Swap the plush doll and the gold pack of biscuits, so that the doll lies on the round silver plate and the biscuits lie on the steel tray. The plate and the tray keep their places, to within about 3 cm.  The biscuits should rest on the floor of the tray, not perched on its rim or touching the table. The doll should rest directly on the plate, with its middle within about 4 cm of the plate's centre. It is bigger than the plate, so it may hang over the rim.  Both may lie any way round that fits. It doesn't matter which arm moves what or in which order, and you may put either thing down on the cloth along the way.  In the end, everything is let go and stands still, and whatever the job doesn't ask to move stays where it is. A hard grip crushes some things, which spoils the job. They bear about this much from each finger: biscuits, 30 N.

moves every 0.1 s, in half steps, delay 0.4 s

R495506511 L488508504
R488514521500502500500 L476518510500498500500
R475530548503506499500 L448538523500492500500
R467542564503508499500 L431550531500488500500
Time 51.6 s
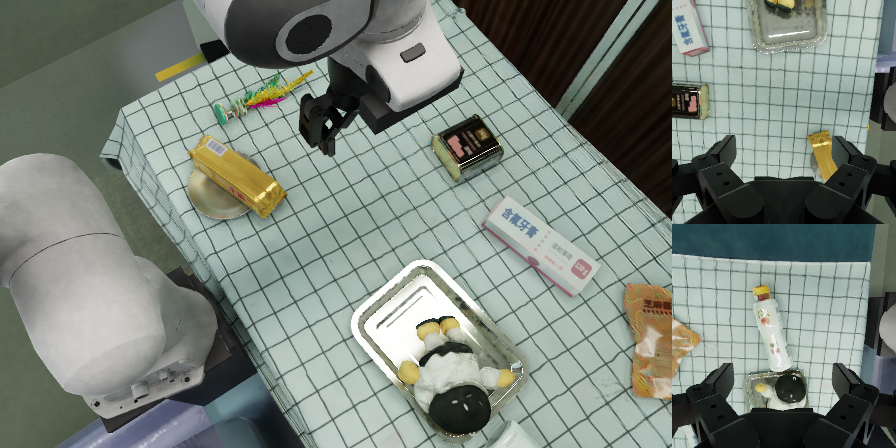C568 R573633224500600498417498445085e473549162 L507633330500600500416500445085e406549266

R456554584503512499500 L411562536500484500500
R451558590500516500500 L405566537501482498500
R450560596500518500500 L403570541503480499500
R451558595500518500500 L403570541503478499500
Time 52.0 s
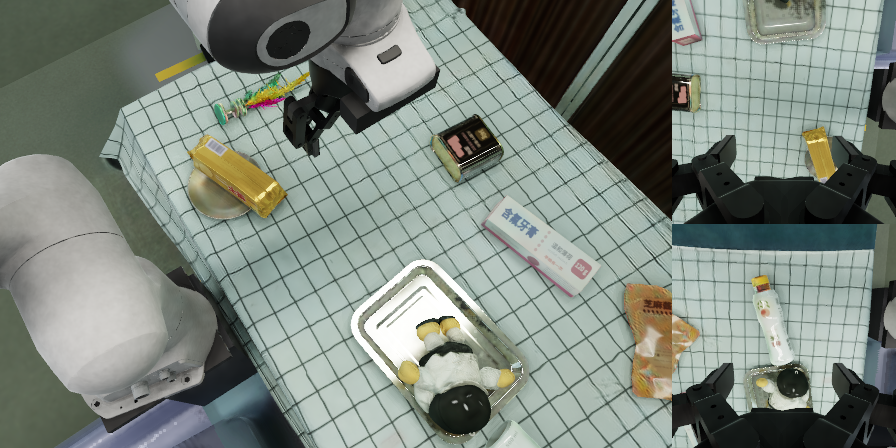C568 R568638232500600499415499448085e475548163 L498640334500600499419499441085e404551263

R452558593503518499500 L406572540500478500500
R452558593503518499500 L407574541500478500500
R452562593500518500500 L417586538500480500500
R453566591500518500500 L426596535502482501500
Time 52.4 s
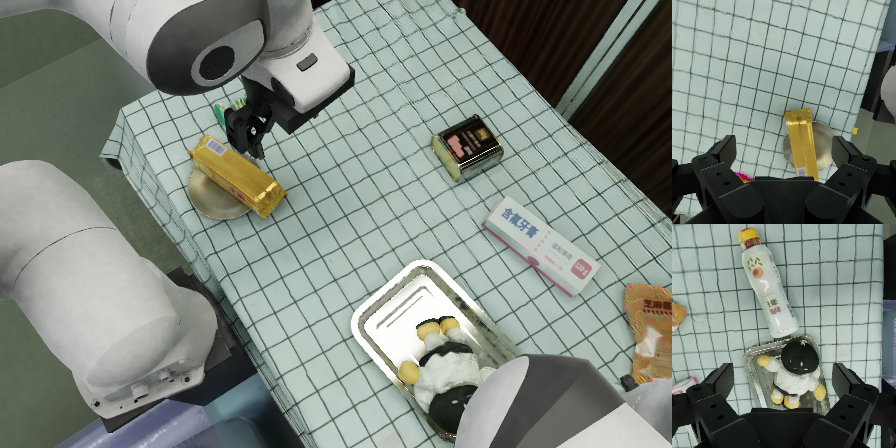C568 R558650251500600499409500459085e481545170 L478654342500600500430500429085e403554257

R459576583500516500500 L451600523500486500500
R466588571500514500500 L473596515501492498500e388516642
R480592547500510500500 L493576507e424514613
R492588530500506500500 L488574504e484494595
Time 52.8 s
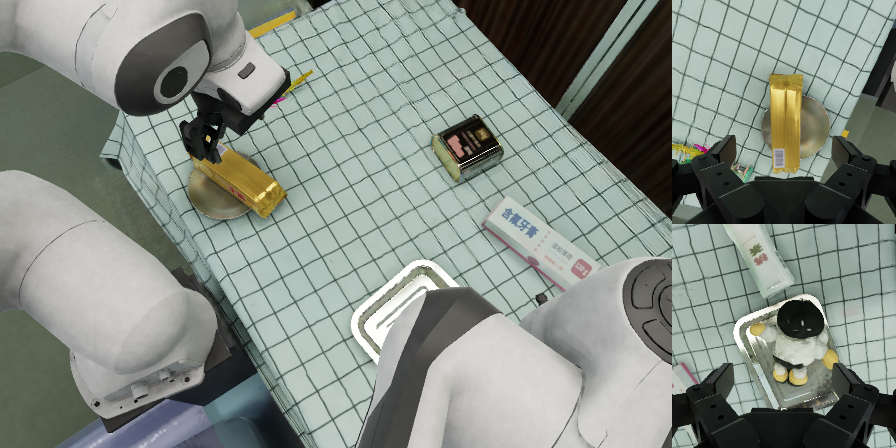C568 R547663270500600500404500471085e492542182 L460671349499600499442499419085e405552259

R502564508 L493544503
R499542504 L502508504
R501516503 L501496503
R502504501
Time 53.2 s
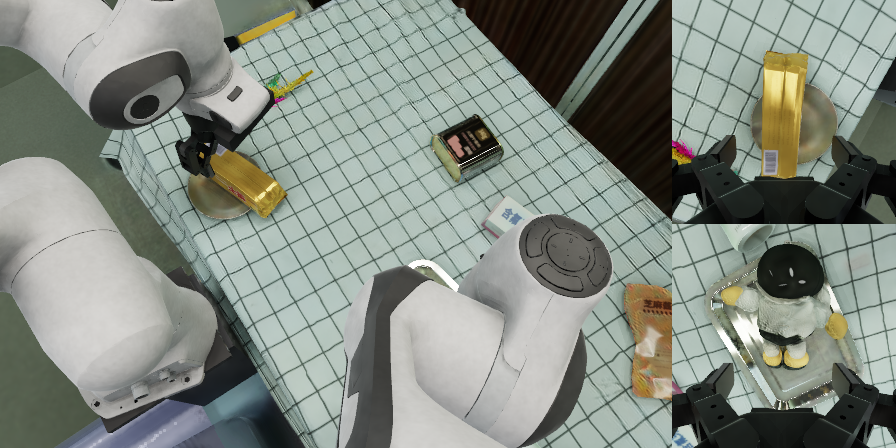C568 R542681280499600500402499478085e506543196 L456685351500600499445499417085e397552276

hold
hold
hold
hold
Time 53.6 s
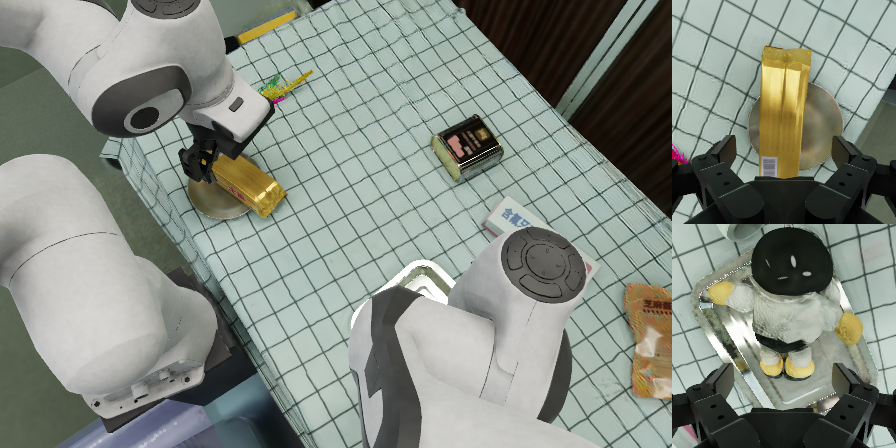C568 R542686280500600500402500479085e513544201 L457686351500600500445500417085e399550281

R497512505 L498516503500502500485
R492524512500502500500 L497530508500506500485
R489550517500504500500 L499550509502508501488
R489564517500506500500 L503556509502510501500
R496564509 L503546507502506501500
R501554506 L501534506
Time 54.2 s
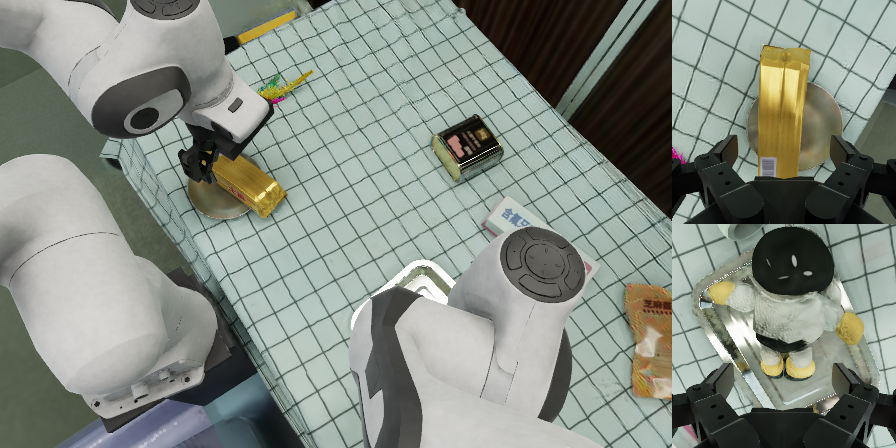C568 R541688281500600500402500479085e515545203 L456689351501600499443500418073e403549285

R502536504 L501514503
R501528503 L500506500e501502513
R499514502500500500460 L500502500501500498477e488504504
R502506501500500500460 L502502501500500500477
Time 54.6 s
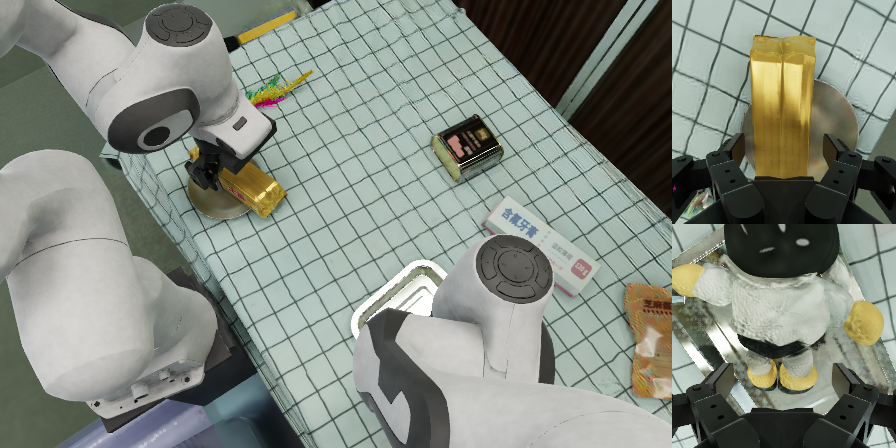C568 R540700283499600500402499482085e524550211 L456698352499600500440500420070e416544297

R501502503500500500460 L501502503500500500481
R499502502500500500460 L501500503500500500490
R500502500500500500460 L499502502
R500502500500500500460
